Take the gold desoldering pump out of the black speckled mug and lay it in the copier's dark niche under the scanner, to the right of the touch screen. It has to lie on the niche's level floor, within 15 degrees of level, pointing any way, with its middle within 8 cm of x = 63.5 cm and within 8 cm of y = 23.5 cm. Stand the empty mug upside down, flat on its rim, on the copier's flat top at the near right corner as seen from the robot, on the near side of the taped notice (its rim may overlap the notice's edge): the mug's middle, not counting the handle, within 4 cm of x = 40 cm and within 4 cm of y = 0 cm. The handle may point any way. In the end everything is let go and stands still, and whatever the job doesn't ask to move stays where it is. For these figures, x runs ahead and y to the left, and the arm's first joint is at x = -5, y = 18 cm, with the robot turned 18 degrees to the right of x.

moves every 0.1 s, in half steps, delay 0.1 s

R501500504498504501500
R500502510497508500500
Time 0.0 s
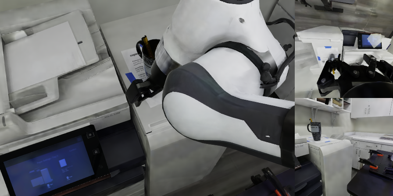C558 R502635335476596514412485454088e599544243

R499504523493518500500
R499504537489528498500
R498504553484538499495
R497504563482546498495
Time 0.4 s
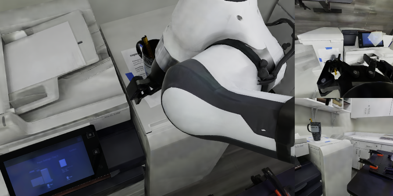C558 R503636338477596513408483465088e597543245

R495506567478548496493
R495506567477550494500
R494506568477550494495
R494506568477550494500
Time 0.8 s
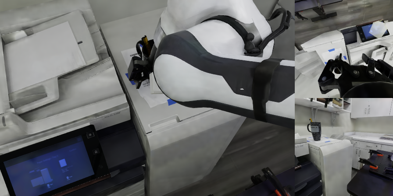C558 R503637347479597509403480490080e591542253

R494506565477550494495
R494506565477550494500
R494504565477550494495
R495504567477550494500
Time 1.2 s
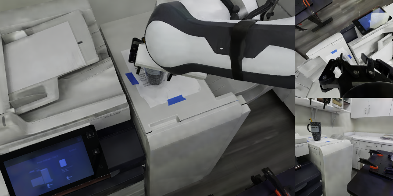C558 R502639356481598503403481517075e586543262

R495504567477550494495
R496506568477552494500
R496506568477552494495
R499506569477550494500
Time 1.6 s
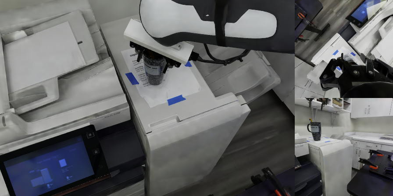C558 R502640364481598498410484540070e583544271

R499506569477550494495
R499506569477550494500
R496506568475550496500
R495504567475552496500
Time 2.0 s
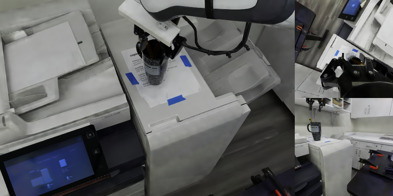C558 R502641374481598493425491565064e579548281

R494504565475552496495
R492504566474552498495
R491504565474552498493
R490504563474552501500
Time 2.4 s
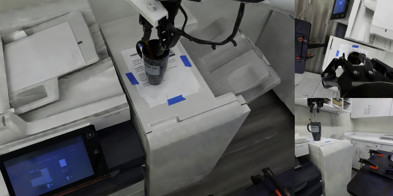C558 R502642383481597489441498581059e576551290

R489504564474552501495
R489504564474550501500
R489504561476548500500
R489502554476544500500
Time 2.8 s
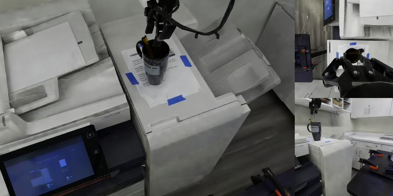C558 R502643392477596484463506593054e574556298

R490502546478538500500
R490498531484526501500
R491498526487520502500
R492496520487518502500
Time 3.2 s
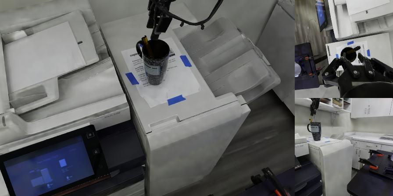C558 R502645398475595482479513597054e572561304

R494496519487518502500
R497496519487520499500
R496496515488516501500
R496498515488516501495
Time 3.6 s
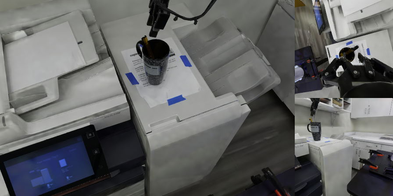C558 R501645401473594481487516598054e572564307

R495498513488516501495
R497498509490512502500
R497496507491508501500
R497496502493506500500
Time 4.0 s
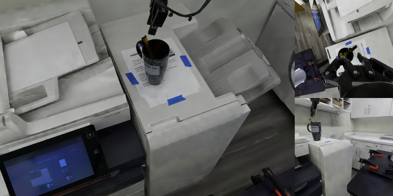C558 R501645403472594480493519598049e571565309

R497494500494504502500
R497494500494504502500
R498496497494504502500
R499496498496502501500
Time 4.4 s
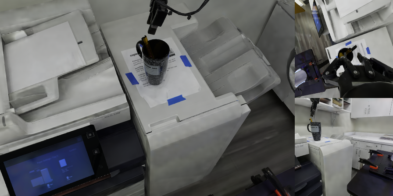C558 R501645403472594479494520598049e571566309

hold
hold
hold
hold
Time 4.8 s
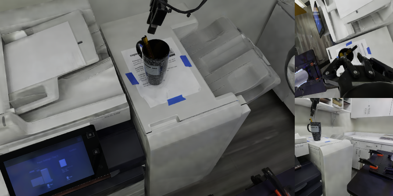C558 R501644403471593478494521598049e571566310

hold
hold
R491520494498504501500
R480538489497508502500
R476554487498508501494
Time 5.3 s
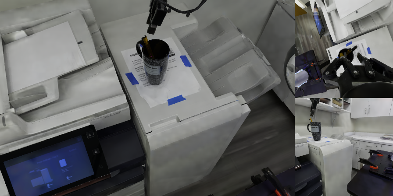C558 R500646403471593477496523597049e570567310

R475564486500506500494
R478556486503504500492
R481546487
R486528490504502499495
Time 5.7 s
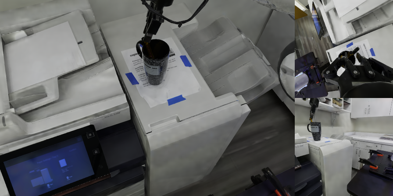C558 R497654401470592476498524597040e569568311

R492516491
R494508495
R495506496
R496506498
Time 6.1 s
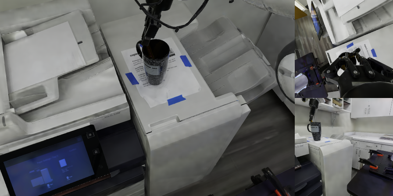C558 R497655401470592476498524597037e569569311

R498506497
R498504494
R500500493
R503496493
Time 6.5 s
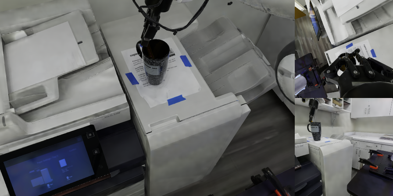C558 R496657401470593478498523597037e569568311

R504494495
R505494497
R503498498500500500464
R503500500500500500464
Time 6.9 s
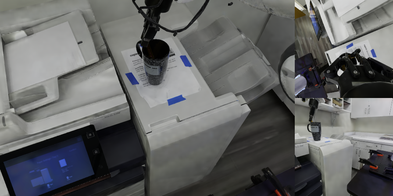C558 R496656400470593478498522597035e569567310

R501502502500500500466
R502504503500500500476
R502502503500500500482
R501502502500500500482
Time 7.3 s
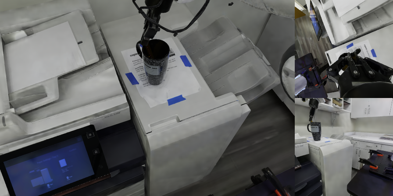C558 R496656400470593478498522597019e569567309

R501502502500500500482
R501502502
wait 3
R501490502501496502490
R500476503504494502490
R501440494511488502490
R500406486518480505490
R502376464525472507490
R504362443530466508490
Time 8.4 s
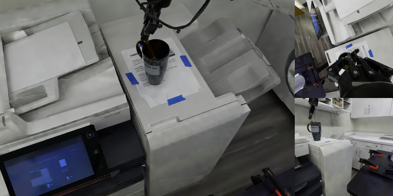C558 R496649400469593482494517598019e570564307

R510358427533462509490
R513362418535460508490
R515370416535460508490
R516376418535460508490
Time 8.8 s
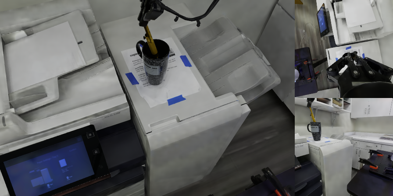C558 R495625391467594492475499597019e576553292

R515404434529468507490
R512428448522474504490
R509462467514484502490
R506484484508488501490
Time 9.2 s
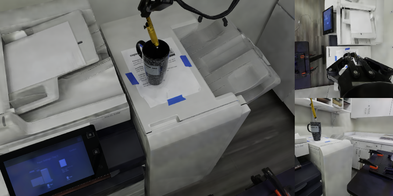C558 R497612383465594499464488592019e580547281

R501496494506492501490
R499498498504494502490
R498496501503494500490
R497492500503494500490
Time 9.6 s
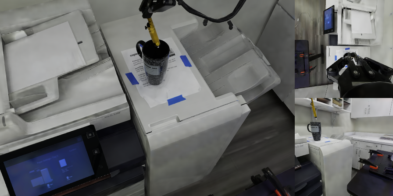C558 R497612382465594500462486591019e581546278

R497492500
R497492500
R498494501
R501496502
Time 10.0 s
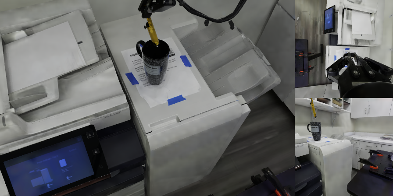C558 R497612382465594500460485590019e581546278

hold
hold
hold
hold
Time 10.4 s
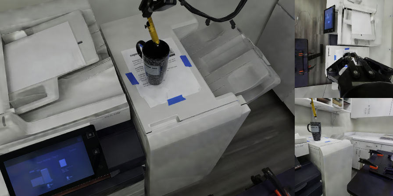C558 R497611382465594500460484590019e582546277

hold
R494502492502496499490
R492504481503492498490
R486510456508484494490
R482516432512476489490
R481520413517468486490
R479522403520466484490
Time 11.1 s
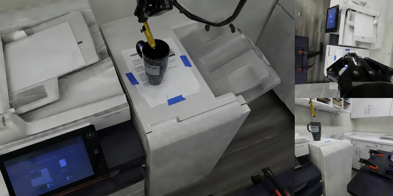C558 R493612375468595500449483584019e582545275

R485520415520470486490
R489522415520470486490
R492524415520468486490
R493524424518472487490
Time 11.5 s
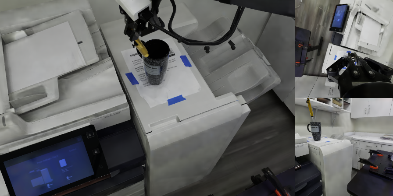C558 R489614363474596503436480575019e583544269

R491524421518470487490
R489524418520468486490
R490522426519472489490
R490522422519470489490
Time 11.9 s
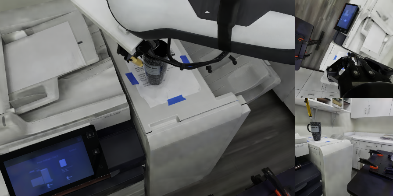C558 R486617352479598506424480562019e585543262

R490522419521468488490
R491520428518470487490
R489520425520470486490
R488520423521468488490
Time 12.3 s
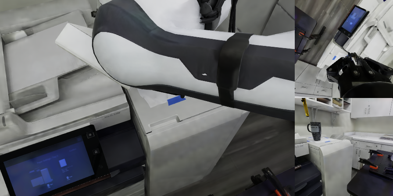C558 R482620338484598512413480546019e587543257

R489520432519470489490
R491528428521468488490
R493534427522464487490
R496532442519470489490
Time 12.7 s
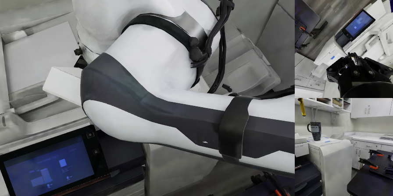C558 R479623328487598517407482531019e588542253

R505548451518470487490
R511564460520468486490
R515564470519470489490
R520576476519472489490
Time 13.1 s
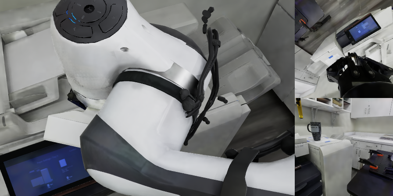C558 R478631319491597523402487513019e588543250

R523582481518472490490
R527588483519470489490
R524566488514476493490
R521568488513476491490
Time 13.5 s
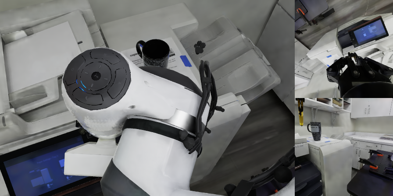C558 R480643316492595529400492499019e588543249

R519572489515474490490
R520586486516472489490
R515570490511478492490
R515574490511478492490
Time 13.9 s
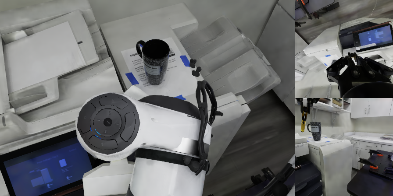C558 R483654314493594534401498485019e587543250

R514578493513478494490
R518590490514476493490
R513570491511482495490
R514574488508482494490
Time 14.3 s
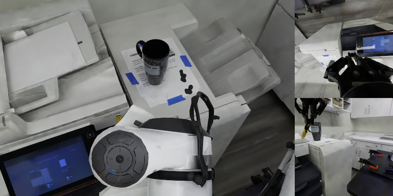C558 R486665313493592539404504473019e584543253

R511576488511480495490
R512580486511478495490
R513590484510478493490
R512596482510478493490
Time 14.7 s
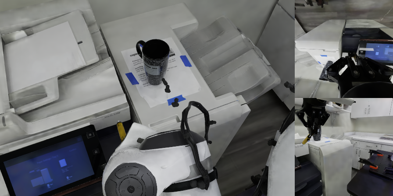C558 R489675312493589545408511463019e579544258

R504578485507482495490
R498582487506484498490
R493586493509486499490
R491566497507490500490
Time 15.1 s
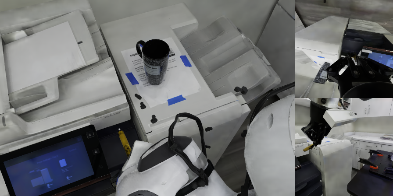C558 R491687311491586550413517454019e573546268

R482574503508494501490
R477578509511494502490
R476562507509496503490
R476574507509494503490
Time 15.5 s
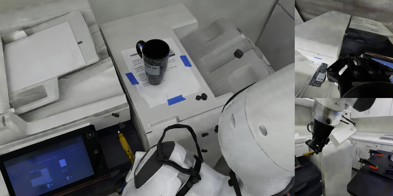C558 R491696312489583554415521451019e567549277

R472580512515492504490
R470586521519490506490
R469592522520490508490
R467592526520490508490
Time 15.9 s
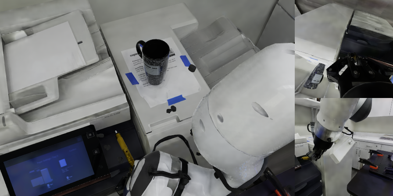C558 R489706316486578561418525449019e559557287

R465590530523488508490
R464582532523486508490
R462578533523486508490
R461570535523486508490
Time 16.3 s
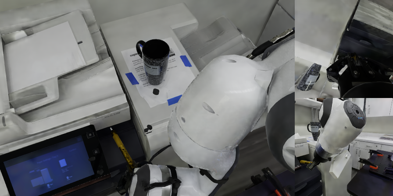C558 R486719323478567571422532447019e548569296

R459562536524484510490
R459554539523486508490
R460548540520486508490
R460538545512492506490
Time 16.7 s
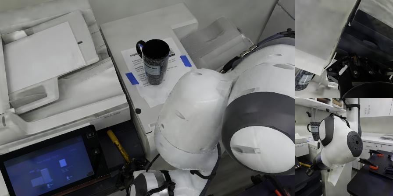C558 R481726330471556578425537445019e541579300

R461530549507494507490
R462520553502498506490
R465514551
R472512537
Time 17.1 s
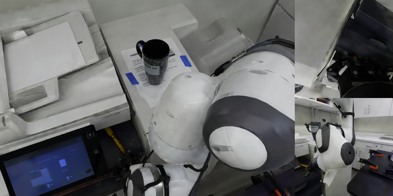C558 R477728340468551580425538446019e539584302

R477516526493500500490
R480518521492500499490
R484518519492500499490
R487518516492500499490
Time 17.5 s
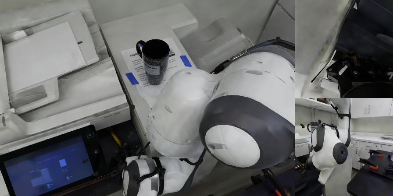C558 R474728345469550580424538447019e539585303

R491518508492498499490
R492520506492498499490
R492520506492498499490
R490522507492498499490
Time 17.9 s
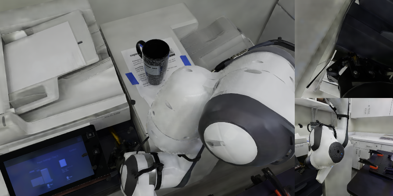C558 R473729348469551580424537447019e539586304

R491520504493496497490
R491520501493496497490
R493520500493496497490
R495518496493498500515
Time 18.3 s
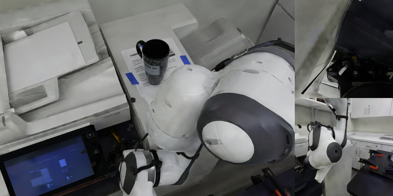C558 R472730349469551580424537447019e539587305

R495518493493498500515
R497516492493498500515
R499516491493498500507
R499516491492498499500
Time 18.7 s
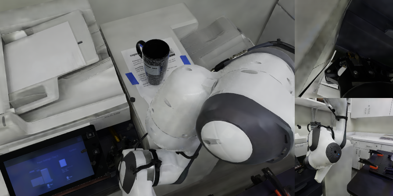C558 R472730350469551580424537447034e539588305

R499516491492498499500
R497512492494498499500
R498508494
R498504494
